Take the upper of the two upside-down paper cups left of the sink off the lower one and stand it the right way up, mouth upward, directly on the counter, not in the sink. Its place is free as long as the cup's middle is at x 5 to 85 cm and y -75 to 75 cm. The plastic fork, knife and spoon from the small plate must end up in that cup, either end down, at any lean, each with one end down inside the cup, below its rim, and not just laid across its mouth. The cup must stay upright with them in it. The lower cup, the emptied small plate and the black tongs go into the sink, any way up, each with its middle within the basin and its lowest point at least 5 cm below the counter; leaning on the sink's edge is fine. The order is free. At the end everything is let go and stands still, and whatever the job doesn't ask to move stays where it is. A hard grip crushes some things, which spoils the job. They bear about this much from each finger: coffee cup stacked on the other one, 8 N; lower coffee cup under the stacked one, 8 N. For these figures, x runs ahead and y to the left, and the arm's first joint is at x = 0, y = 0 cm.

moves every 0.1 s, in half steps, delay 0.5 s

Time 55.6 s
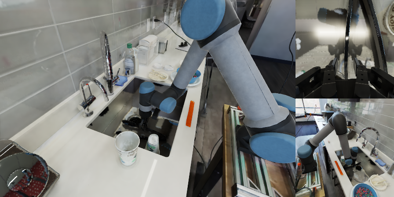C537 R505669401500600500465500406034

R500496500
hold
hold
hold
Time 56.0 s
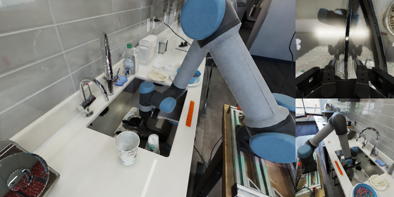C537 R505669401500600500465500406035

hold
hold
hold
hold
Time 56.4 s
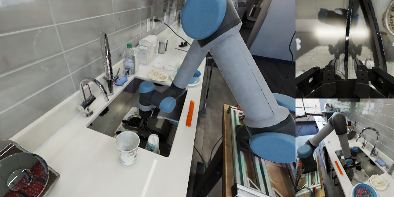C537 R505668401500600500465500406035

R500472500
R500444500
R500396500
R500356500
R500326508
R501306516
R505302537500504500500
R508302557
R514318591500508500500
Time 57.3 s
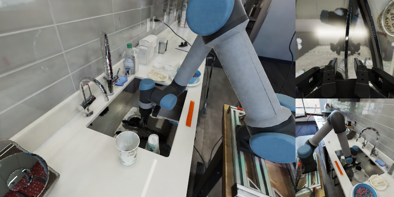C537 R505662401500600500465500406035

R516334619500510500500
R519364650500514500500
R522390673500516500500
R524422690500516500500
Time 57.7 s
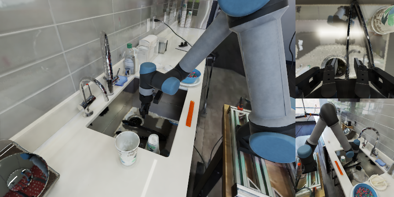C537 R505641403500600500465500406035

R526446700500518500500
R527464707500518500500
R527478709500518500500
R527486712499518501500
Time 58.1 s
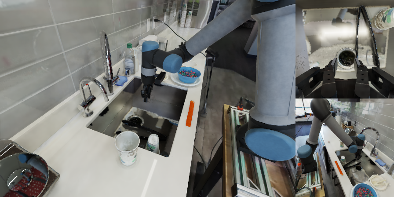C537 R507621416500600500461500408035

R528490714499518501500
R528494714499518501500
R528494714500518500500
R528496714499518499500
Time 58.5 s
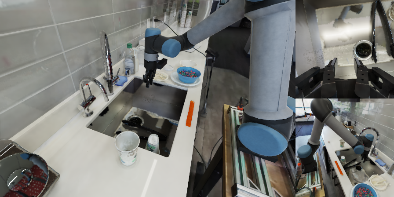C537 R509613439500600500454500411035

R527496712499518499500
R528500711499516499500
R528506711499516499500
R524530676500514500500
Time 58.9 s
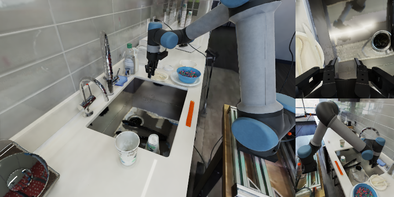C537 R513611465500600500448500415035

R519554642500512500500
R514554593500508500500
R507544555
R504530530
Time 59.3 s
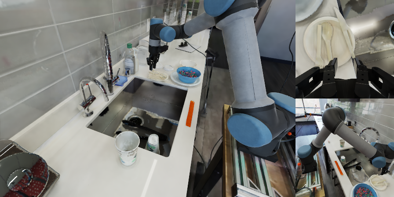C537 R516610490500600500442500419035

R503518514
R501512507
R500510503
R499508501
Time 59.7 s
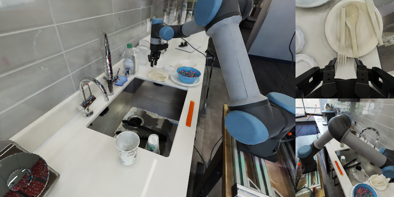C537 R518613508500600501438500422035

R499506501
hold
hold
hold
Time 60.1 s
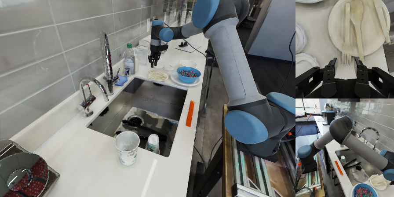C537 R519615511500600501437500422035

hold
hold
R500516494500502500500
R500536492
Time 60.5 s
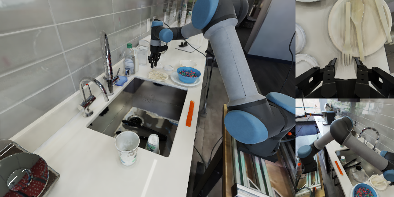C537 R519617511500600500437500422035

R500550492500504500500
R500558492
R501548493
R500534494
R500522494
R500512494
R500508494497500500465
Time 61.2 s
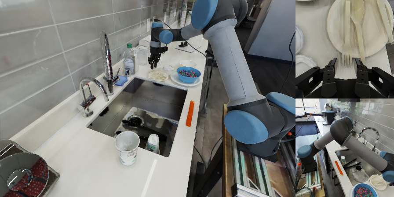C537 R519619511500600501436500423035

R500506494497500500465
R499506496499500499465
R500504497
R499502499500500500478
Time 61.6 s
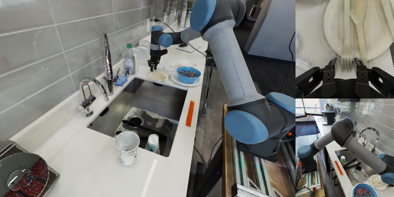C537 R519624511500600501435500424035

R500502500500500500478
R500500500500500500478
hold
hold
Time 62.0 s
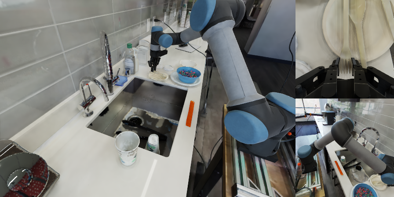C537 R519624510500600500435500424022

hold
hold
R500482500
R500462500
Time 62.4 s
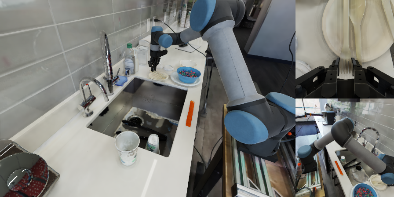C537 R519624510500600500435500424022

R500446500
R499430501
R497438503
R499450504
R499462504
R499472504
R497476506
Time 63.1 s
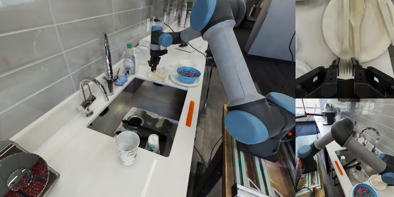C537 R519623510500600499435500424022

R497478506
R497480506
R499486504
R500492503
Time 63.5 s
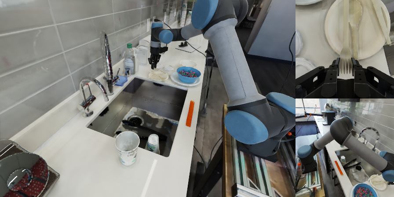C537 R519618509501600499435500424022

hold
hold
hold
R500504500
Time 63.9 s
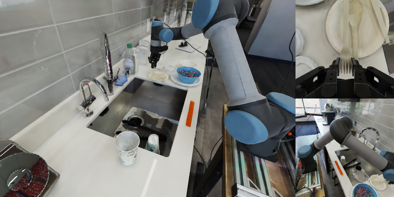C537 R519616510500600500435500424022

R500504500
R500504500
R500504500
hold
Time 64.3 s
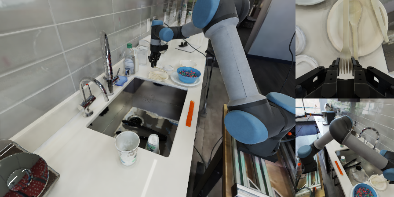C537 R519615510500600500435500424022

R500504500
R501504499
R501504499
R501504499
R501504499
R501504499
R501504499
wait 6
R499474479499496504490
R499450459497492508490
R496422417496486516490
R494398380494480523490
R491396343494474528490
R490402316493470532490
R489412301494468537490
R487420291493466538490
R486424286494466542490
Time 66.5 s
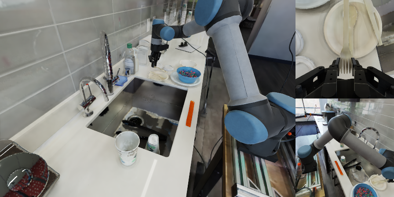C537 R519612505497600498438497422022

R486428284494464542490
R484428282495464544490
R484428282497464545490
R484428282500462548490
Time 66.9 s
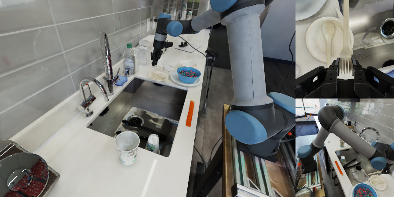C537 R518600482483598493450486415022

R484428282500462551490
R484430282502462554490
R483430284502462557490
R484434302502464554490
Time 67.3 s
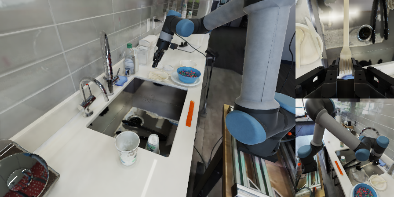C537 R516592456468594487466475409022

R484440319504466552490
R481442319504464552490
R480442315504462555490
R473446302502454559490
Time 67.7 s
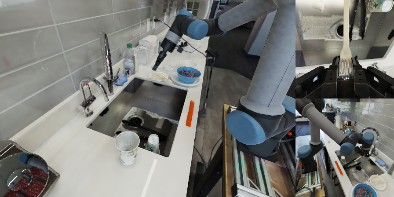C537 R515586434454586481484470406022

R469448292501448561490
R462452285500442562490
R458456281500436562490
R453462279498432561490
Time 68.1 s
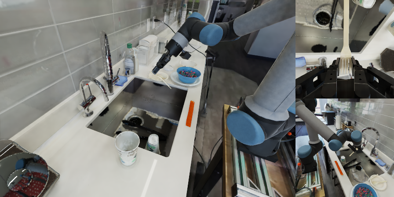C537 R512578408437573472507470405022

R449468278497428562490
R445472282497424559490
R443478283495422558490
R449482314497430551490
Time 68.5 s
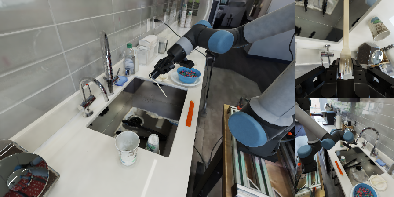C537 R509573386430558460531474409022

R456486341497440542490
R468490391498458530490
R479492431498474518490
R488494462500486511490
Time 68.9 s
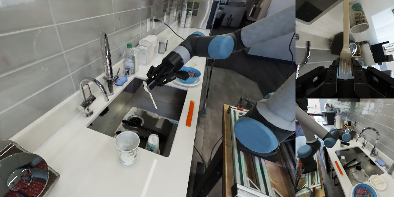C537 R502569357434538435566487426022

R493494482500494506490
R496494493
R497496497
R499496499
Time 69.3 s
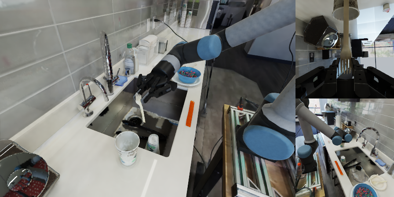C537 R498568340445528421581497442022

hold
hold
hold
hold
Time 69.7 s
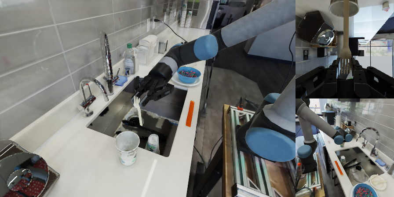C537 R497568337447526419584500445022

R485498476
R468498450
R450510420
R437522399
R447558409
R461592426
R478620449
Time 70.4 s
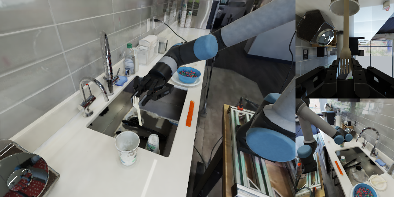C537 R496567336447526419584500445022

R490636470
R497624483
R501606490
R503590494
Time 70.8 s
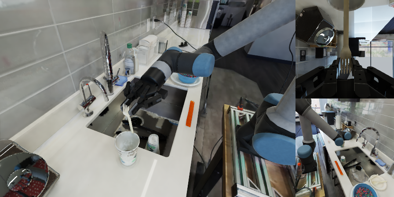C537 R489570327447526419584501445022

R504576496
R504556496
R504538496
R503524497499500499519
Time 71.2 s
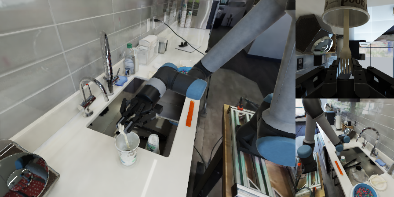C537 R486584323447526419584501445022

R503514497499500499519
R503508497499500499519
R503506497499500499519
R504504499499500499513
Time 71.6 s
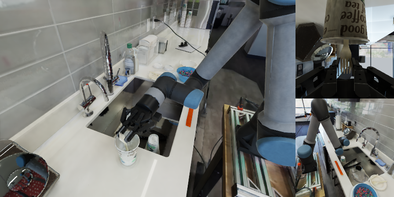C537 R486593322447526419584501445022

R504504499
R503502500
hold
hold
